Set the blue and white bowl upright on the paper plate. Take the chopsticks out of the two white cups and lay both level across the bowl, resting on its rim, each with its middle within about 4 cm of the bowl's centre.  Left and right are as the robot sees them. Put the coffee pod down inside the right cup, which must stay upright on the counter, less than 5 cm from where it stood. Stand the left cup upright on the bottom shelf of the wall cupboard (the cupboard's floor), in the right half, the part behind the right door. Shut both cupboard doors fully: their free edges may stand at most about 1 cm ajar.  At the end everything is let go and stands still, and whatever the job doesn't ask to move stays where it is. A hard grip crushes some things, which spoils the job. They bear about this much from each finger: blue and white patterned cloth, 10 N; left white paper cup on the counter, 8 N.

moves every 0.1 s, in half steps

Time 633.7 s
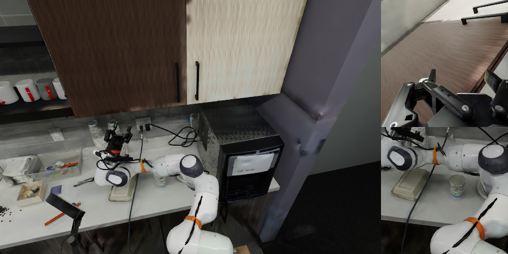C537 R418661470539420545552559561087e506706423

R509496458509498492500
R510496459509498492500
R510496459510498493500
R510496462510498493500
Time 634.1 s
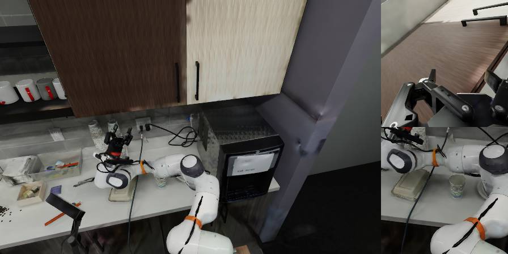C537 R419663466539420545552559561087e507706423

R509492466510498493500
R506490472509498492500
R506488475509500492500
R506486475509500492500
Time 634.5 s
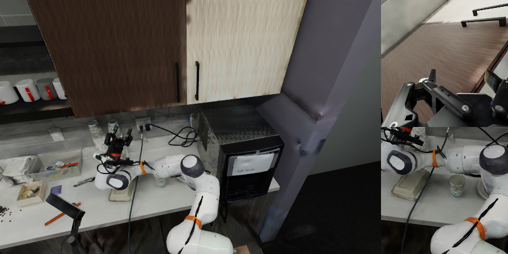C537 R419663466539420545552559561087e507707423

R505486476510498493500
R505488479509498494500
R502490484506500494500
R502492490
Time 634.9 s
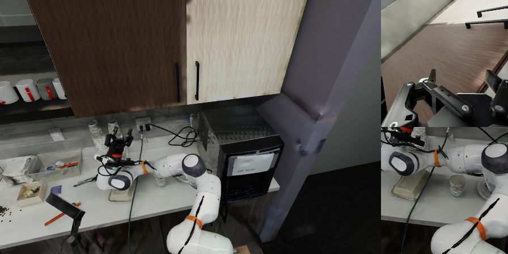C537 R420662463537417543553556564087e509704423

R499496496
hold
hold
R497504503
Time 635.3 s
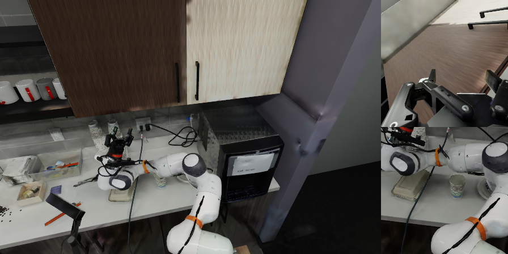C537 R420661462536416541554554564087e510703423

R497504503
R497504503
R497504503
R497504503
R497504503
R499504504
R499504504
R500502506
R500502506
R500502506
R500502506
R500502506
R500502506
R500500506
hold
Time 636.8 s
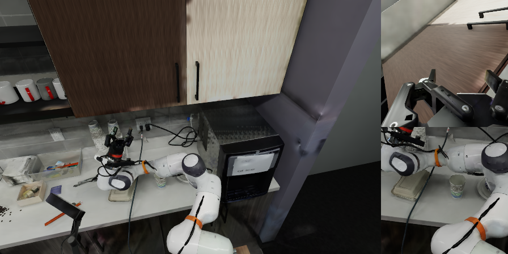C537 R420662462536417542554555564087e510703423

hold
hold
hold
hold
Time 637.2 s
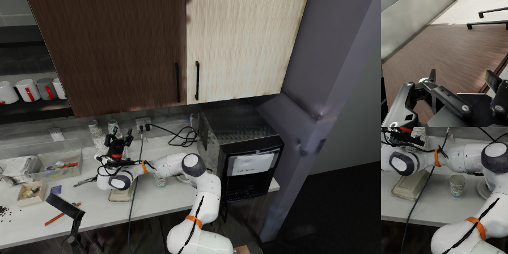C537 R420661462536417542554555564087e509703423

hold
hold
hold
hold
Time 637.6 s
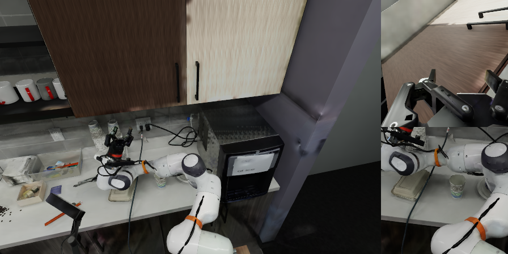C537 R420661463537417542554555563087e509703423

hold
hold
hold
hold
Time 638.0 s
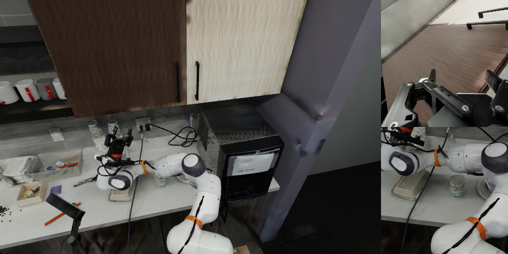C537 R420661463537417542554555563087e509703423

done
